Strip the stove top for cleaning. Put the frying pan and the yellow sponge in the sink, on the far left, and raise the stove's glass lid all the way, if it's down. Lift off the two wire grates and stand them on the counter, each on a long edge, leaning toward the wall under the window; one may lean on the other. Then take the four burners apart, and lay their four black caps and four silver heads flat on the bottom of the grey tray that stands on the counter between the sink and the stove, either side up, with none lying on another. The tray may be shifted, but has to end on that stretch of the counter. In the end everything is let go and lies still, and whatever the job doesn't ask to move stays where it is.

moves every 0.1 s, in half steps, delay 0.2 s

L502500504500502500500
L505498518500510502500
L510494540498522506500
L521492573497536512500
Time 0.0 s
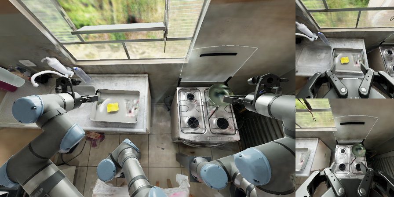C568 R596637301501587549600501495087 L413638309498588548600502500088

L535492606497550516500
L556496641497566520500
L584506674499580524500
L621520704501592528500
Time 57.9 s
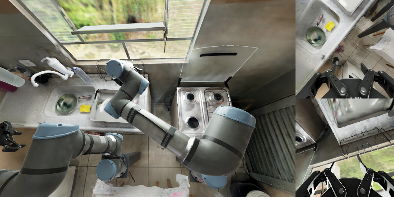C568 R468658367506581558407483532087 L297675256500600500561500421088

R587432440489516514500
R566448455492512510500
R545464470494508506500
R527478483496506504500
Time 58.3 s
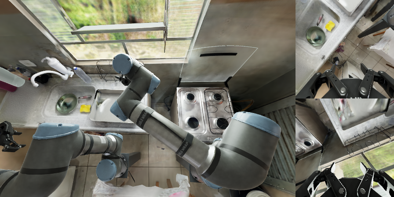C568 R479650360505585553410480540087 L297675256500600500561500421088

R514488491
R506492494
R504494498
R502494498
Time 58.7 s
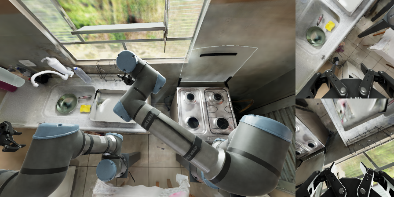C568 R483647357505586551412480543087 L297675256500600500561500421088

R500496500
hold
hold
hold
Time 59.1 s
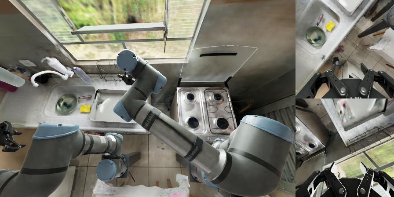C568 R483646357505586551412479543087 L297675256500600500561500421088

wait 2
R506506504
R529522517496504498500
R564546537492508498500
R612576559484514497500
R661608579476522497500
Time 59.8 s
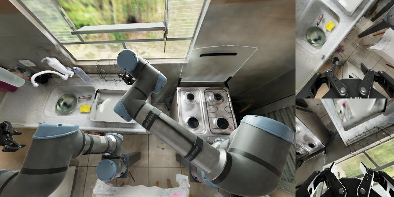C568 R484646358505586551412479544087 L297675256500600500561500421088

R710636591470528499500
R677612574474524499500
R713630573470528503500
R753648567466534504500
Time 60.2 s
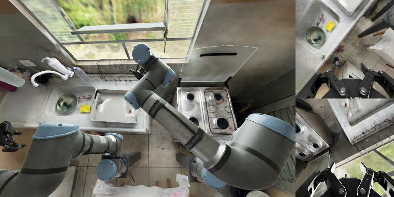C568 R501657366510590543416484552087 L297675256500600500561500421088

R710622549472528505500
R756644541468534509500
R691608524476526507500
R744632515469534513500
